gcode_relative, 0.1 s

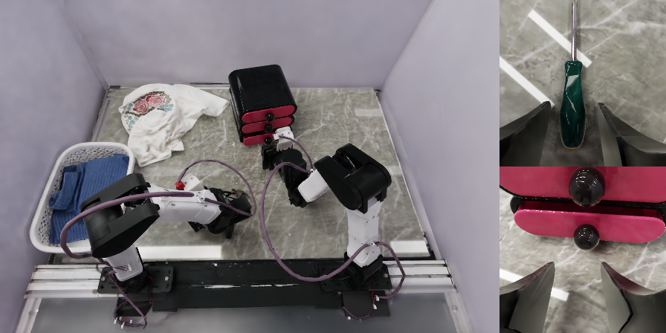R 416 -88 45, 92 31 -23, 32 -95 1, 54. L 199 148 28, 57 49 -65, 67 -75 2, 52. Camera -123 9 860, 50 -2 -86, -2 -100 2

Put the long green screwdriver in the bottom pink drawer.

T1 G91 G1 X0.0 Y0.0 Z0.0 A0.0 B0.0 C0.0 S54.3
T2 G91 G1 X-0.1 Y0.1 Z-0.3 A0.0 B0.0 C0.0 S53.2
